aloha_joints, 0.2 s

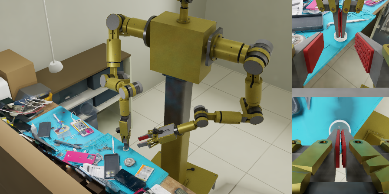R joints -64 104 -151 84 18 -108 -45, 390 -106 33, -2 0 -100, -93 -38 1, 2. L joints -72 -86 147 -109 2 32 13, 357 -38 65, 43 -80 -42, -88 -47 -1, 44. Torso joints 375. Base. Camera 1494 695 1283, -70 -43 -56, -52 85 0
[-1.258, -1.499, 2.572, -1.910, 0.034, 0.554, 0.220, 0.53, -1.121, 1.816, -2.640, 1.466, 0.310, -1.887, -0.794, 0.02, 0.375, 0.000, 0.000, 0.000]

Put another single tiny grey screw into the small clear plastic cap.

[-1.258, -1.499, 2.572, -1.910, 0.034, 0.554, 0.220, 0.55, -1.121, 1.804, -2.634, 1.476, 0.316, -1.889, -0.800, 0.14, 0.375, 0.000, 0.000, 0.000]
